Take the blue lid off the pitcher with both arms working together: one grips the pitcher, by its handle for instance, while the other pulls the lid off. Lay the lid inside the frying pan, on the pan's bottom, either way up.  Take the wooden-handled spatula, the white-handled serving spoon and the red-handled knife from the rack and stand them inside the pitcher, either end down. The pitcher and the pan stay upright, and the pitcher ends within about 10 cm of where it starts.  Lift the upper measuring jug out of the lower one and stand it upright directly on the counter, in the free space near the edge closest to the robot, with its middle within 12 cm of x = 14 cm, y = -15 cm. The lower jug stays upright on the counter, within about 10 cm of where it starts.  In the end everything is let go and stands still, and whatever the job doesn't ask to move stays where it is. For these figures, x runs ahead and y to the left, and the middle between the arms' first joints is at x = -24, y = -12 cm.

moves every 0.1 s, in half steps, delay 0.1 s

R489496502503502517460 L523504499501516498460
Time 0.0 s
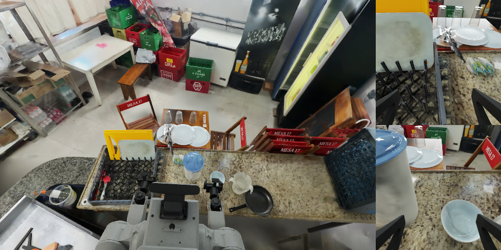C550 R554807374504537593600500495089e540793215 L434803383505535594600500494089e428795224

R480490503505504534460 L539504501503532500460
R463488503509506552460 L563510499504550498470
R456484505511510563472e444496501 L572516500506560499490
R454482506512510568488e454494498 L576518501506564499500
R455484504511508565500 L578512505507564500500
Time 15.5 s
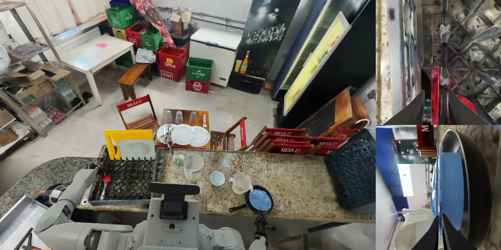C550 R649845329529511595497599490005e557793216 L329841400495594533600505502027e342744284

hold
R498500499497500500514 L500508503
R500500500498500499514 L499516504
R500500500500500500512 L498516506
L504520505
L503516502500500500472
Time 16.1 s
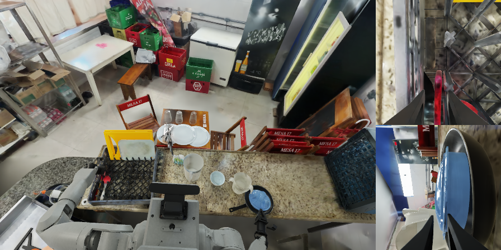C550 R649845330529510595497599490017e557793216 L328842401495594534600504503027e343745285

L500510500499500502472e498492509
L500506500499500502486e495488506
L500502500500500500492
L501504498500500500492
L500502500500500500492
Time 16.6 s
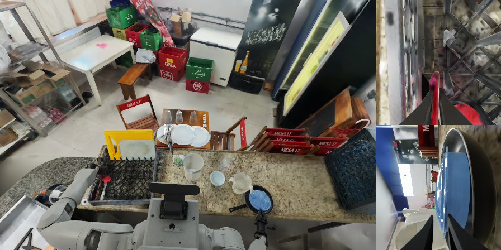C550 R649845330529510595497599490017e556792214 L328844401495594533600505503008e342744286

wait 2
R494498478 L500482500503500500492
R487494461 L500464500
R484478461492496497500 L499442494504502501492
R485464467489494495500 L494416498507502500492
R484420481482486487500 L501414496507502500492
R481388489474480481500 L508424493506504502492
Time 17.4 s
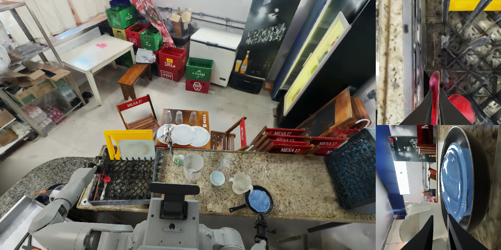C550 R644839323526518595501598481017e556787206 L329831401495592538600504504008e338735282

R470378503467468474523 L537438490507508500492
R463392513465458470523e549456450 L558444485508510499492
R454420528465452470512e569462471 L595446478508516496492
R449440539469452472500 L623448474509520492492
R442458545467448474500 L639442476513522489492
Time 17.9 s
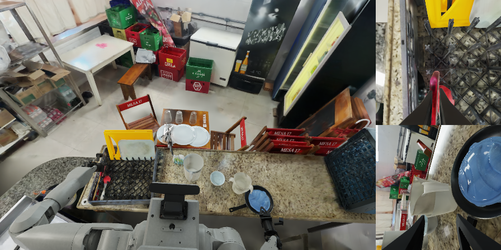C550 R635815328500542591533586461039e568777195 L346815399501588547600502494008e333718278

R450462540467446471500 L626444474512520497492
R451466543467446471500 L621442474511520498492
R446466547465444470500e651432524 L624440477512522497492
R441470551468440466500e662418537 L627440479514522495492
R438472551470434460500e674404551 L625442478514520495492
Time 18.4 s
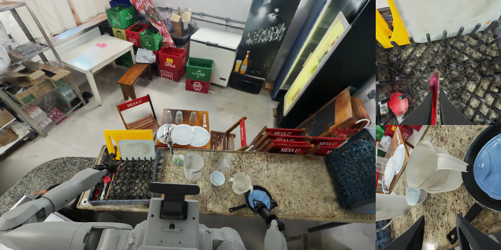C550 R625808336479563575563567461039e592766197 L377801395514581557597499477008e330705277

R434478556474428451500e676394565 L628444478512520494492
R431484561480420443500e677386580 L630440481513522492492
R427490563489414437500e669384587 L629438483515522493492
R424496566500408433500e656386595 L628438488515522493492
R426504567509406430500e637396593 L634436489514524491492
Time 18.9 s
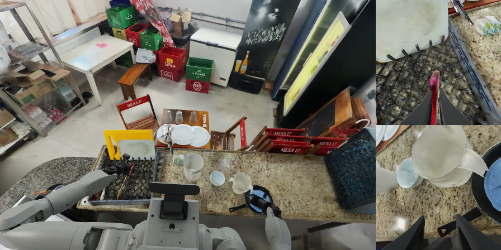C550 R617806344474575561588545482039e614754205 L408787390528573562592498461008e331706278

R427510566519404427500e620408593 L636438491514524491492
R429516562526406427500e599424585 L630440491514524491492
R445514544521428448500e561458562 L584458497509514492492
R453516537523434455500e542472551 L577460500509514492492
R475506524515464476500 L554470497507512498492
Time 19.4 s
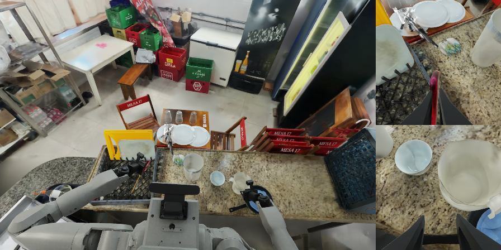C550 R606809354474577558593503537039e629744216 L434775388543565562584496446008e334723280

R487504518512478484500 L573458502509514494492e525578513
R495502511507488490500e483530500 L563468499506512495492e522568511
R491506513509482487500e480536500 L596454498510520490492e535592526
R493502517512486491500 L620440499512526487492
R493504512510488493500 L639426503513530485492
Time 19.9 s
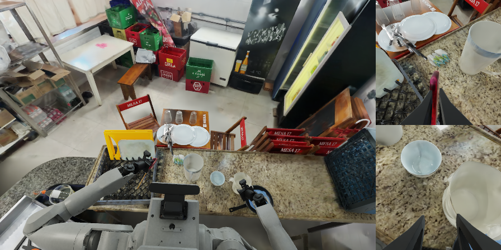C550 R603811358473575561585489551039e629746219 L451767389554558561577497436008e340738286

R498502506505492496500e481528496 L647416506516532485492e572596585
Re470540490 L651408511517534483492e577582598
R502496504 L653406515517534483492e583570610
L659402517519536481492e590558621
Re481526496 L646410518519534484492e586542616
